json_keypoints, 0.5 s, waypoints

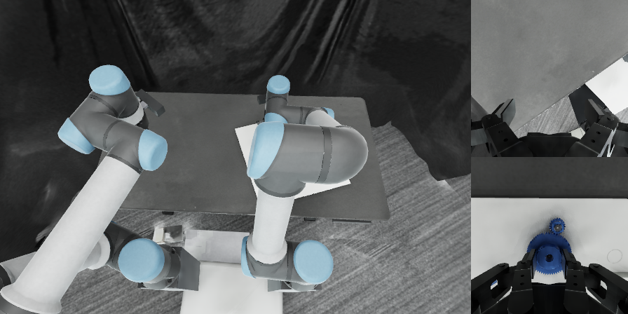R 552 -171 43, 0 0 -100, 28 -96 0, 31. L 332 252 310, 1 1 -100, -65 -76 -1, 85. Camera -92 -42 1046, 46 2 -89, 1 -100 -2
{"right": {"points": [552.3, -170.4, 163.1, 545.1, -146.3, 43.0, 559.2, -195.2, 43.2]}, "left": {"points": [330.5, 251.7, 429.8, 297.6, 212.5, 309.2, 365.7, 292.3, 310.4]}}

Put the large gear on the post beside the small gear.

{"right": {"points": [552.6, -170.3, 158.4, 548.8, -161.1, 38.4, 554.3, -180.3, 38.4]}, "left": {"points": [330.5, 251.7, 429.8, 297.7, 212.5, 309.3, 365.8, 292.3, 310.4]}}
